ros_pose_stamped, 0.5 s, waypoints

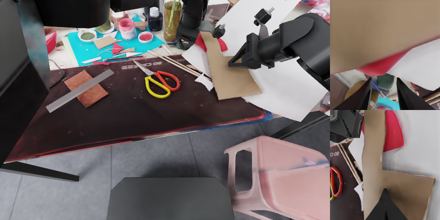R 561 -177 55, 39 48 -78, 18 -88 -45, 0. L 695 -48 28, 25 7 -97, -92 34 -21, 38. Base. Camera 215 29 364, 51 -1 -86, -1 -100 0
right_pose: {position: {x: 0.5611, y: -0.1767, z: 0.0546}, orientation: {x: -0.943, y: -0.037, z: -0.219, w: 0.247}}
right_gripper: {position: 0.0000}
left_pose: {position: {x: 0.6950, y: -0.0476, z: 0.0280}, orientation: {x: -0.575, y: 0.808, z: -0.044, w: 0.123}}
left_gripper: {position: 0.0382}
base: {forward: 0.0000, left: 0.0000, turn_left: 0.000}

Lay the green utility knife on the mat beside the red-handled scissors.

right_pose: {position: {x: 0.5605, y: -0.1782, z: 0.0479}, orientation: {x: -0.946, y: -0.031, z: -0.209, w: 0.245}}
left_pose: {position: {x: 0.6958, y: -0.0437, z: 0.0177}, orientation: {x: -0.573, y: 0.808, z: -0.046, w: 0.128}}
left_gripper: {position: 0.0390}
